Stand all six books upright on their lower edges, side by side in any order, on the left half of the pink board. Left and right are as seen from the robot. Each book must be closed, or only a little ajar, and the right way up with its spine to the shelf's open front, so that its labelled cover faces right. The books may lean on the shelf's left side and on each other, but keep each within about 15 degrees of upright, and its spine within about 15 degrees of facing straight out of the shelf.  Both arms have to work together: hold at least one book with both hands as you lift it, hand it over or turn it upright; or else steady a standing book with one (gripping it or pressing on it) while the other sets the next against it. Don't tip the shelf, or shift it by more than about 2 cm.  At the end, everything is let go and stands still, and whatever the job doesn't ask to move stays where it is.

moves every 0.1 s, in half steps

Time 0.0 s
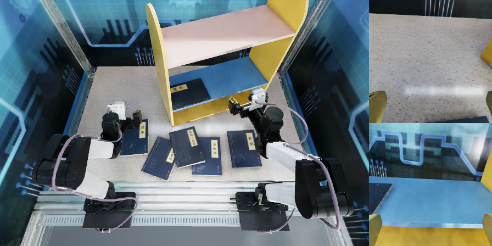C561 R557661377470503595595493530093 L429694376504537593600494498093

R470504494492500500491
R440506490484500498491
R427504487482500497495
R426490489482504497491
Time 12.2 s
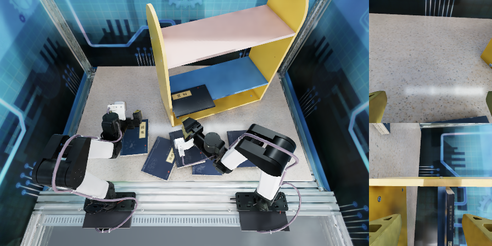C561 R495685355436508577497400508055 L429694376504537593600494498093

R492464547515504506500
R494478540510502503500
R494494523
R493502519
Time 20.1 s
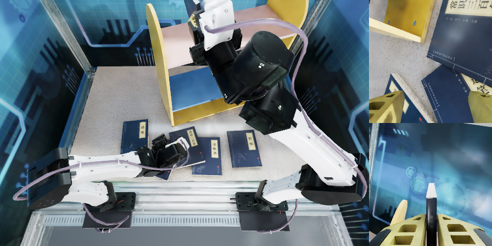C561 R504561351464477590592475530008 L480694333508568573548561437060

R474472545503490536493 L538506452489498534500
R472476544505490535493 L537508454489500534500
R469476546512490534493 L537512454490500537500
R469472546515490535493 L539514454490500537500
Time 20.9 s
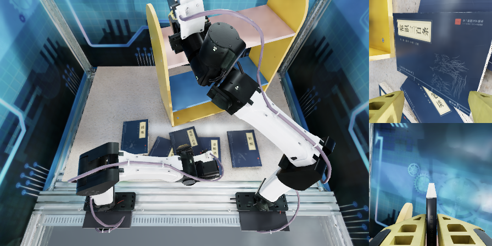C561 R493570369464476590593482532008 L499697322496576565530563428060

R488470515518492527493 L511512474491500525500
R488474515516494525493 L507512475492500523500
R489476511517494523493 L500510477492500521500
R492472506517494523493 L494508482492500521500
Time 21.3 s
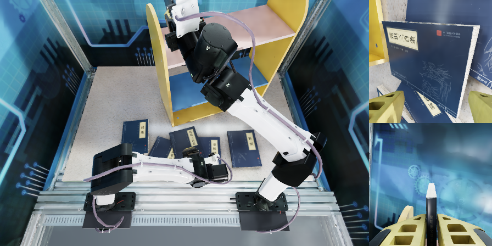C561 R490572373464474590593483532008 L504699319493578562525562426060

R495472503515494523493 L494508484493500519500
R498468501515494523493 L494508484493500519500
R498470501515494523493 L494508484495500519500
R495472503515494523493 L494508482495500519500
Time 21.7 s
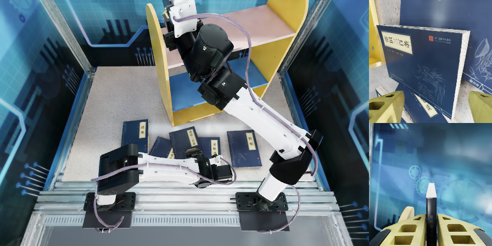C561 R489573375464473589593483533008 L506700318491579561523561424060

R498470499515494523493 L490506485495500517500
R500468494513494522493 L485504488496498515500
R503466490513496522493 L480500490498498514500
R505464489513496522493 L481500493498498514500
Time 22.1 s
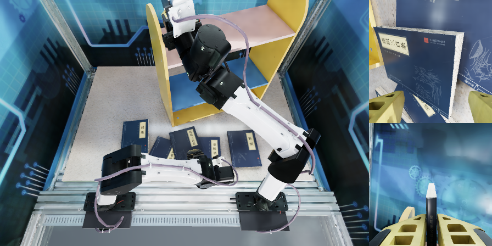C561 R489573376464472589593483533008 L507700318491579560522561423060

R505464489513496522493 L481502493499498512500
R505466491511496520493 L481502493499498512500
R503470490511496520493 L483502493499498512500
R503472490510496515493 L485500494499498510500
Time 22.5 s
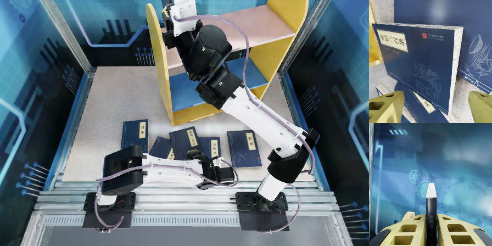C561 R489572376464469588593487533008 L506701317487579560520561423060

R504476493509498513493 L488500497498500506500
R504480493506498508493 L492498500
R503486495505500505493 L496500499
R503492497
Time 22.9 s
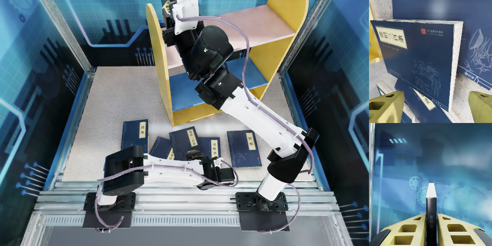C561 R489569375465464587594490533008 L505701317486579559519561423060

hold
hold
hold
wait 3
R484512506
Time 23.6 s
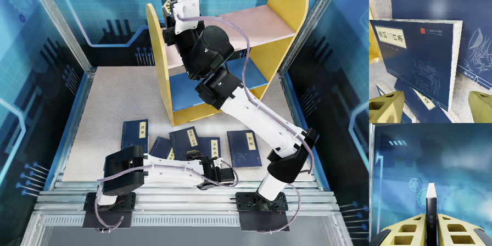C561 R489569375466463586594491533008 L505701316486579559519561423060

R470520511
R470520513
R469518508501500496493 L501496502
R477504502 L501496502
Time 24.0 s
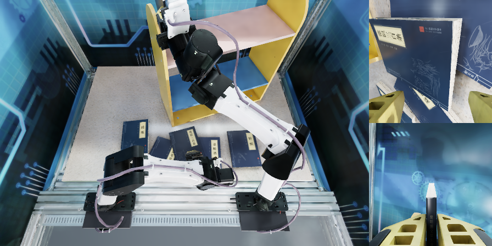C561 R484575378464467587593489534008 L504701316485579559518561423060

R485492496506502502493 L502496501
R489486493507502504493 L504496501
R489488493506502502493 L504496501
R491490495506502502493 L504494501
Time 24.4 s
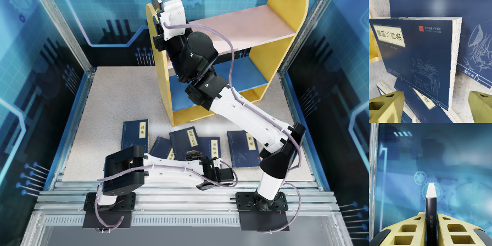C561 R482576378463466586593489535008 L504701316485579559518561423060

R491492495 L504496501
R490498497 L504496501
R488502497 L504498501
R490502497
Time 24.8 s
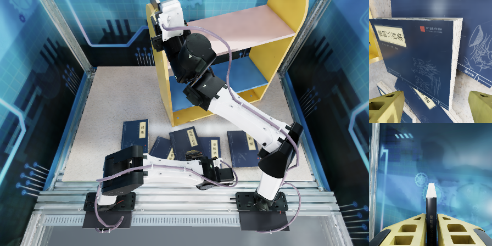C561 R481576378463464586593489535008 L504701316485579559518561423060

R494502498
R496502499
R496502499
R496502499
R496502499
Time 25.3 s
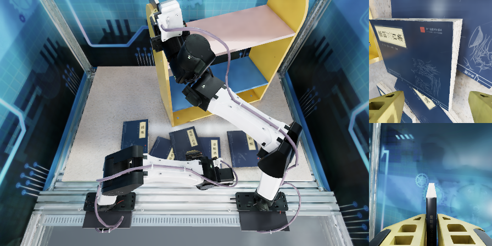C561 R480576378464463586593489535008 L504701316486579559518561423060

hold
hold
hold
hold
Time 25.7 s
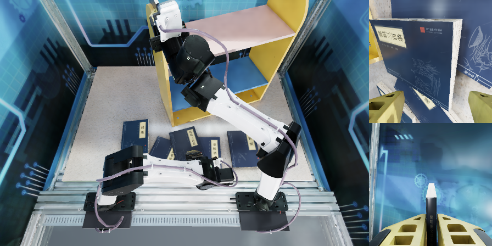C561 R480576378465463586593488534008 L505701316486579559518561423060

hold
hold
R500502500499500498517
R501502498499500498517
R502502494499500498532
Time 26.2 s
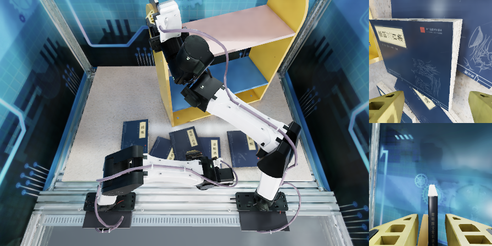C561 R480576377464463586593488534027 L505701316486579559518561423060

R505502491499500498519
R514502471499502498526
R524504455499502498517
R537510431498500493510
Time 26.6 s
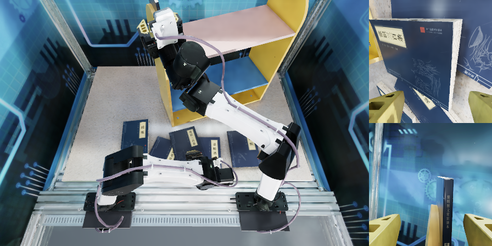C561 R478579376463466586593487535057 L505701316486579559518561423060

R556498414499498496500
R565482420501498498500
R566494433498496493494
R558524445493494486494
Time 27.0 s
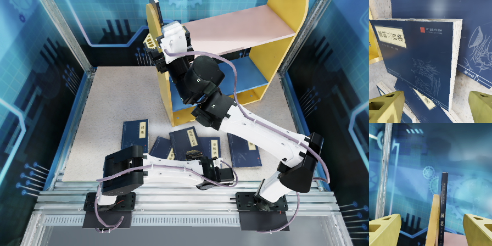C561 R483581363458469585591483538055 L505701316486579559518561423060

R541544461491494481500
R530568466485490471494
R522582471482486466494
R520584470483482464500
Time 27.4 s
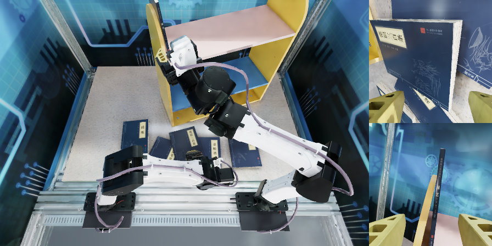C561 R488590358453478586588476542048 L505701316486579559519561423060

R520588470481480464493
R523590469481480464493
R524590473480480466500
R526596474481480464493
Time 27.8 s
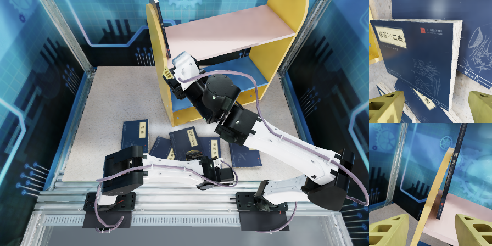C561 R490601354444492582579467551040 L505701316486579559519561423060

R526600474479480463493
R524598473480482466500
R524600473481480464494
R526604474481480464494
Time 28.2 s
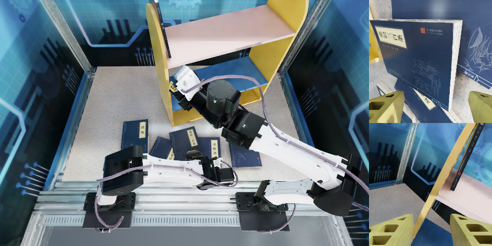C561 R491615352438508578570460560031 L505701316486579559519561423060

R528600474480482466500
R528600474480482466493
R527602476481480464493
R528598479482480466500
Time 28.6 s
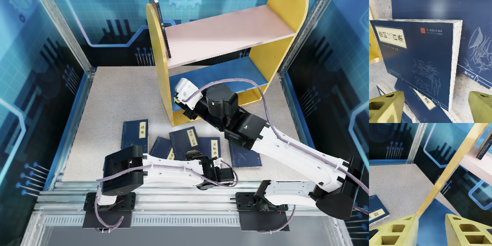C561 R493628350435525572558456568023 L505701316486579559519561423060

R528602479480480466493
R527604478480480466493
R527598478480480466500
R525604482480480466494
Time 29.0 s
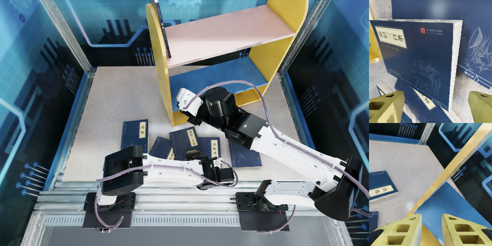C561 R495640350435538565548453575017 L505701316486579559519561423060

R523612485479480463494
R520618489477482463500
R519624493475480462500
R520624493473480462500
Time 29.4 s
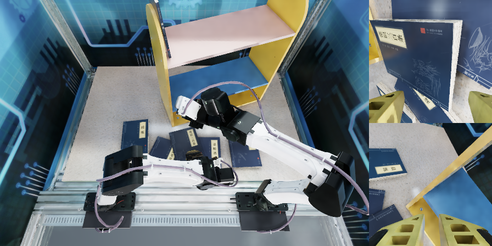C561 R497654351437554557533453582011 L505701316486579559519561423060

R522614494474482464500
R520614493475480462489
R520610495474480464489
R519598497476482467500
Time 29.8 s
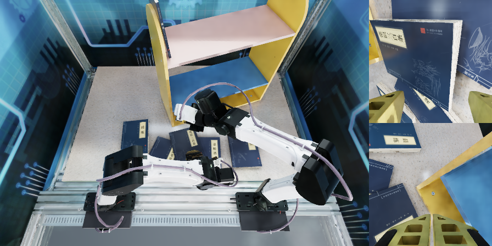C561 R498671352445570546519457588000 L505701316486579559519561423060

R518590501478482467500
R515580504477480469500
R515572506479482472500
R517578507477482469500
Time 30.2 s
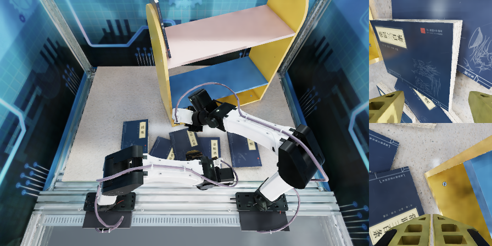C561 R498684356453581536506462592000 L505701316486579559519561423060

R519584505476480467500
R520576503475482471500
R523580500475484471500
R524580496476486473500
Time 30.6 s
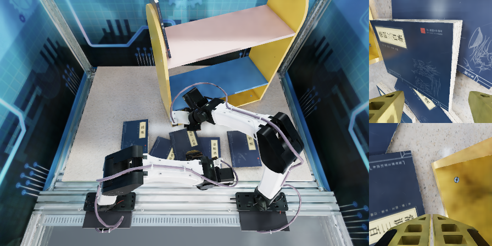C561 R498695360462588528495467594000 L505701316486579559519561423060

R523564492479488478500
R524562488480492482500 L499508504
R526554486483494485500 L498514508
R524548488485496488500 L499518510
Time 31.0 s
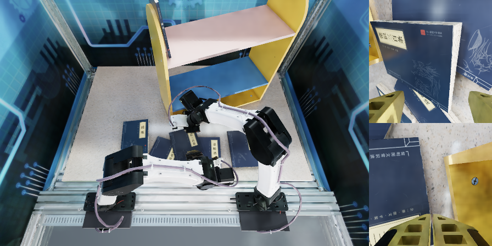C561 R498705360468592521487473596000 L505701316487579559519561423060

R522544489487498493500 L495524509
R521538491489500495500 L491530510
R519534493491500495500 L487534509500500506500
R520534489491502495500 L483536508500500508500
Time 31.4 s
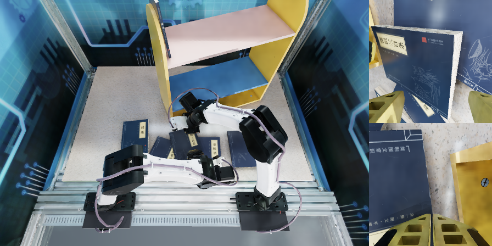C561 R498709361469593520486474596000 L507701317489580560521560423060

R521538485491502495500 L481540507499500510500
R523538483491502495500 L479544509499500510500
R523538483489502495500 L479548509499500512500
R523538485489502495500 L480548507499500512500
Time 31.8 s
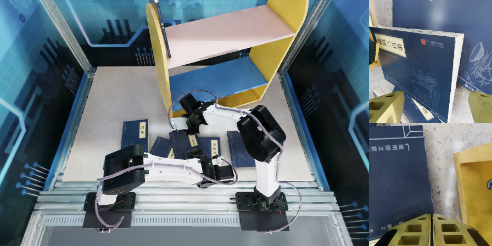C561 R498711361469593521486474596000 L507703318490580560522560423060

R523532483489502495500 L480544505499500512500
R525528484489502495500 L479538503499500512500
R526528480487502494500 L479534503499500512500
R526528480487502494500 L479534503499500512500
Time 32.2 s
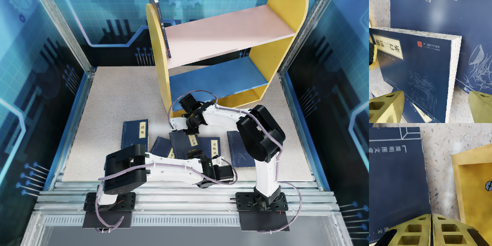C561 R498712362468592521486473595000 L507704319490580560522560423060

R526528480487502494500 L479534503499500512500
R526528480487502494500 L481528503499500510500
R526526480487500493500 L487516501500500506500
R522522479489500493500 L496504501
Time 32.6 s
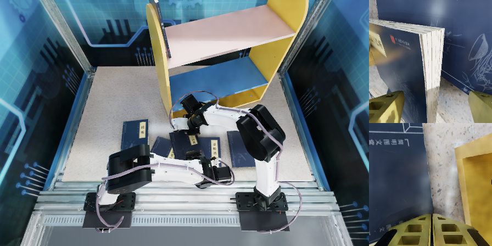C561 R499713361469593520487475596000 L504708319486580559519561423060

R515516481491500495500
R511512482491498495500
R511512482493498496500
R511512482493498494500
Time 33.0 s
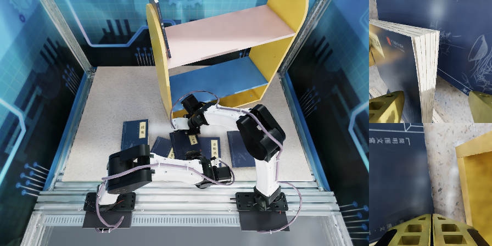C561 R499713361468593520487475596000 L504708319486580559519561423060

R510512484493500494500
R510512484493500494500
R510512484493500494500
R510510484493500494500
R510512484493500494500
R510512484493500494500
R510512484493500494500
R510512484493500494500
R510512484493500494500 L494498523
R510510484493500494500 L488498546
R510510484493500494500 L490496547504500501500
R510512484493500494500 L496490538508500500500
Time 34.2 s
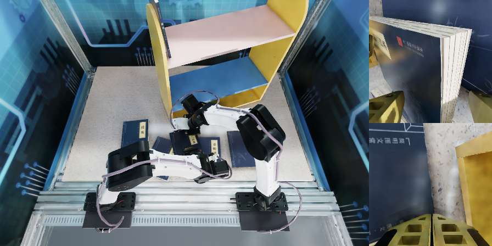C561 R499713361468593520487475596000 L502709324484579560519562424060

R510512484493500494500 L501484521520502501500
R510512484493500494500 L505478514528502503500
R510512484493500494500 L504472509540502506494
R510512484493500494500 L504470507547500508494
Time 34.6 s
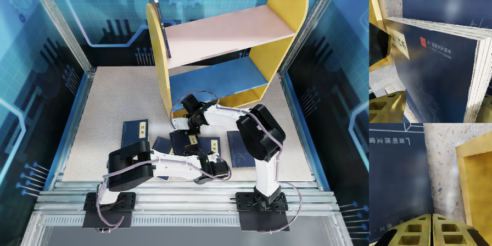C561 R499713361468593520487475596000 L502706327483570569516572432056

R510512484493500494500 L500470508553500510491
R510510484493500494500 L497464512555498511494
R510510484493500494500 L497460512553496510481
R510512484493500494500 L499456512551496510483
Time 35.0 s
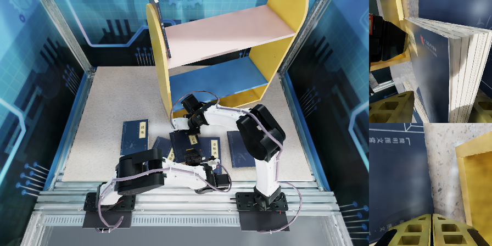C561 R499713362468593520487475596000 L502706327480554582511584447041

R505486483493500494500 L501456513542496507460
R499462479493500494500 L501456513532498502467
R514436473491510495500 L502460509523500500488
R529414470488522499500 L502488499505498497493
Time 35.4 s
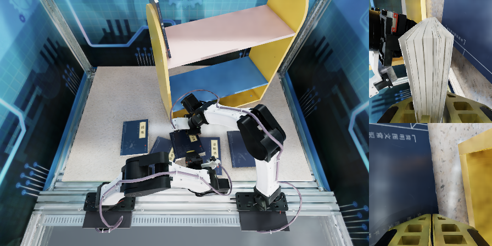C561 R501712360471594517488479597000 L502701328478538590509593463008

R533398469489530501500 L502488501504498501493
R531384475492540508514 L495472480505510505493
R525376484496548514507 L490456458508524510493
R523380490498554516507 L485442440509538515493
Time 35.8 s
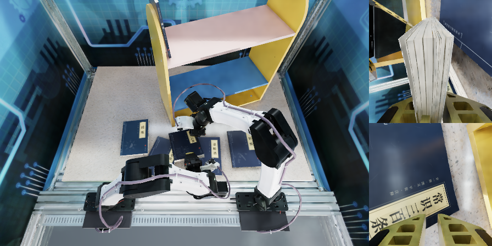C561 R507703353475596512503488599008 L500701325481536591502593463008

R523388492498558516500 L486426430509544513493
R521402491496560515509 L497416435511546507493
R519410491496562515506 L499416440513546507493
R517414492498562516510 L495424441514546510493
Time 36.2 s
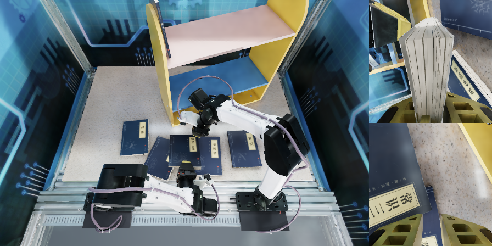C561 R511695349476596511528496596016 L497692313500534594487593466008

R517414492500564516507 L494428438513546512493
R519414491500564515510 L492428438511546511493
R522418489498564514506 L492426438511544511493
R522420489499562512510 L496442460520544551493
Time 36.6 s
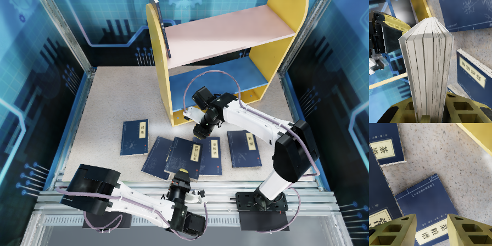C561 R514688345476597511553503585028 L495684303520532593472592474008

R522420489501562513507 L499460481530546591493
R523418492501562513510 L496478499539546624493
R523416492503564513507 L495482503543548642493
R523416492503564513510 L499480504533536602493
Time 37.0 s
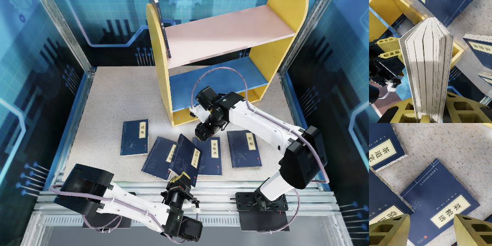C561 R518684340478597509573510567041 L496682301523532592424565497008

R520414493503564513507 L499480504523524562493
R520412493505562514510 L499480504515514531493
R520410495505562514507 L499480504509508513493
R515410498507562514510 L499480504507506504493
